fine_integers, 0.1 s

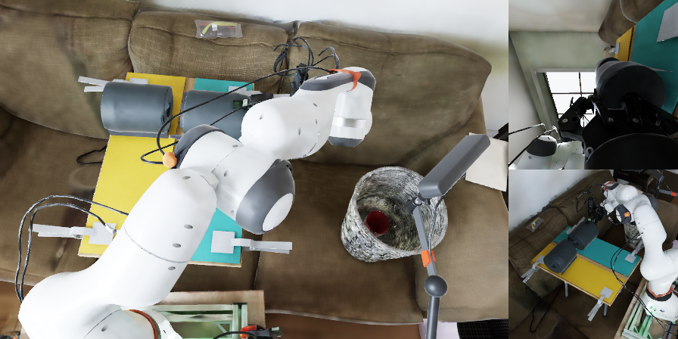R 542 -209 642, 8 100 -1, -1 -1 -100, 46. Camera 3 -204 1413, 43 -6 -90, -1 -100 6
54177,-20939,64156,-15785,717,-511,4632

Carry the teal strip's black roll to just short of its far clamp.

55502,-21417,62751,-15689,910,-875,695
